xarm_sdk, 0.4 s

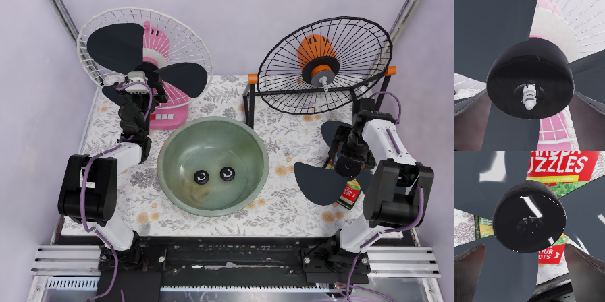R 294 -379 100, 17 -22 -96, -44 -89 12, 87. L 496 277 268, 98 3 21, 3 -100 0, 84. Camera -171 11 966, 51 1 -86, 1 -100 -1
right.set_servo_cartesian([293.9, -378.9, 100.4, 172.7, -14.6, -24.7])
right.set_gripper_position(850)
left.set_servo_cartesian([495.9, 276.9, 267.6, -0.6, -78.0, -177.8])
left.set_gripper_position(823)

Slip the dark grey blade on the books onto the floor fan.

right.set_servo_cartesian([298.8, -383.2, 89.8, 172.9, -16.3, -24.8])
left.set_servo_cartesian([493.9, 278.1, 267.6, -0.3, -78.0, -178.1])
left.set_gripper_position(421)
